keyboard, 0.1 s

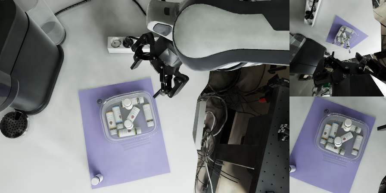R -1 568 150, -46 82 -34, 60 0 -80, 88. Camera 798, 0 98 20, 100 0 0

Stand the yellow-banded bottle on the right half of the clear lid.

-
